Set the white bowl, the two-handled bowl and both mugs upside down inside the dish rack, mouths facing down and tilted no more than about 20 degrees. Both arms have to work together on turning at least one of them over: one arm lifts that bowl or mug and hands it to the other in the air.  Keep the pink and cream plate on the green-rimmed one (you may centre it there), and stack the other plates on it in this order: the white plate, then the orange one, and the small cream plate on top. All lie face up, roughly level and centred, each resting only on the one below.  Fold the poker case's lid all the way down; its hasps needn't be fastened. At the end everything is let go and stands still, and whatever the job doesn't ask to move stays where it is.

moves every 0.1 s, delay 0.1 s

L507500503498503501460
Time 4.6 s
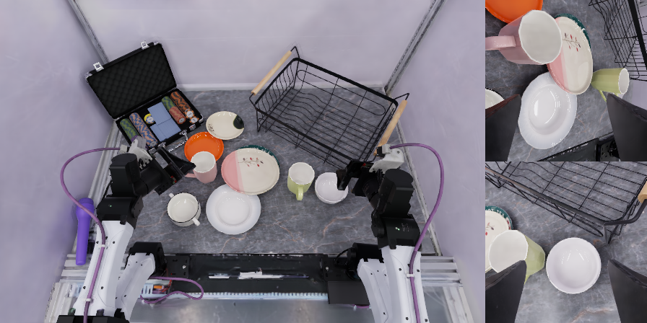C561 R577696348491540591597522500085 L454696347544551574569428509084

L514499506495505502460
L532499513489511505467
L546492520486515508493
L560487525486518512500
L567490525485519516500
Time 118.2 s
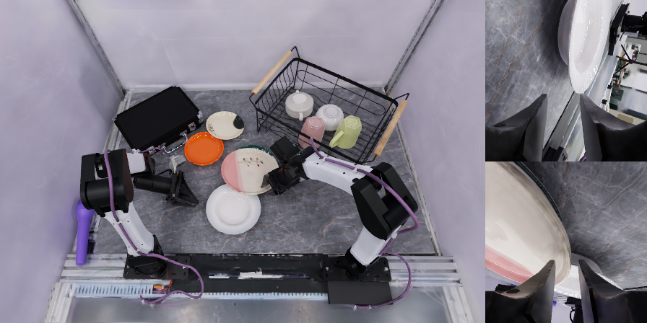C561 R517736351474596513548525416025 L459735337589544494543411487030

L510496491489497492500
L508494489489497492500
L508493488489497492500
L508493487489497492500
L508493487489498492500
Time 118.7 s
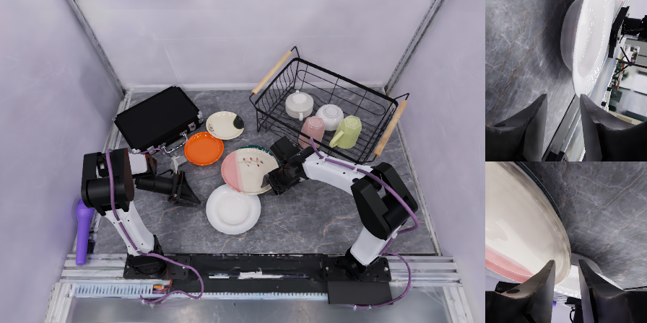C561 R517736351474596513548525416025 L460736337590543495543410489030

L507494488489498493500
L505494491492499494500
L503494494495499496500
L502495496497500498500
L500498498
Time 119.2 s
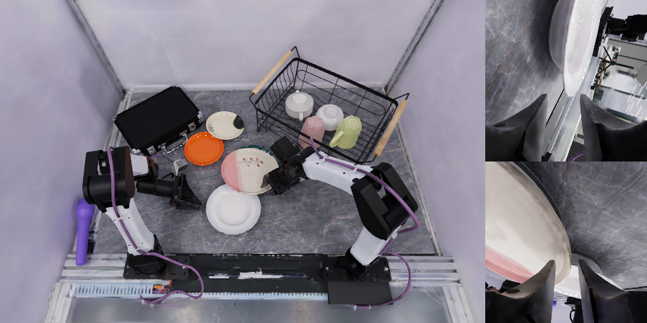C561 R517736351474596513548525416025 L461735334593536493536407498030

hold
hold
L499502501
L499502501
L499502501
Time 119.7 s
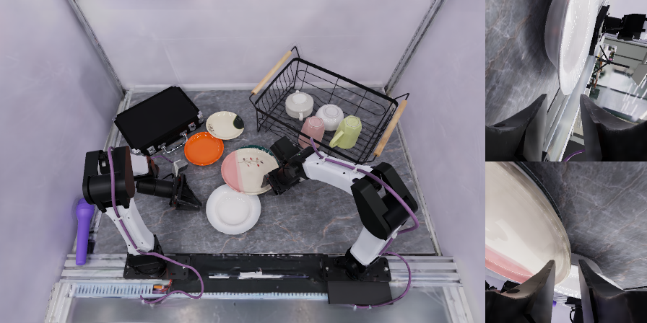C561 R517736351474596513548525416025 L462734334593536492536407499030

L499502501
L499502501
L499502501
L499502501
L499501501
L499501501
L499501501
L499501501
hold
L501503501
L504504501
L509506501
L513508500
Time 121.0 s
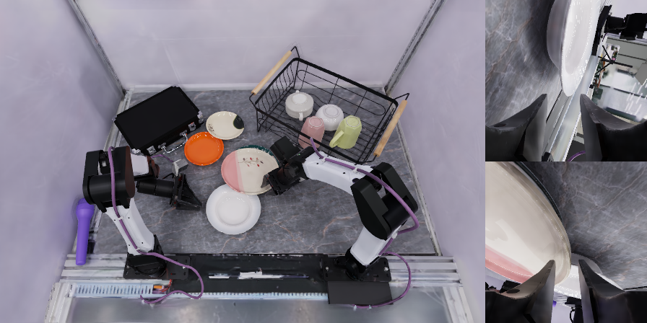C561 R517736351474596513548525416025 L462735335593537492537407496030

L516509498
L518509499498498499500
L518506501499497499500
L517504503499497498500
L513500505500496498500
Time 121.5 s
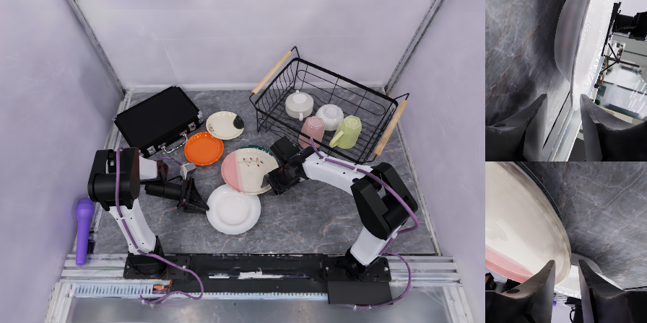C561 R517736351474596513548525416025 L468741332591539489539408497030

L510496506501496497500
L507494505501497496500
L505492504501497496500
L504491503501498496500
L504491502501498496500
